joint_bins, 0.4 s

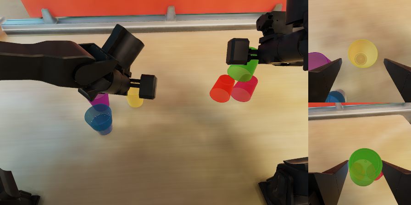R joints 5 62 49 -28 6 7, 328 -298 188, 75 -3 -66, -7 -100 -2, 57. L joints -49 89 58 -24 -20 -31, 296 57 111, 61 -18 -77, -23 -97 4, 86. Camera -55 -1 465, 63 -3 -77, -5 -100 0

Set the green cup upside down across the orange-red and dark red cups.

124 128 127 130 128 122 150 128 130 126 131 125 131 255
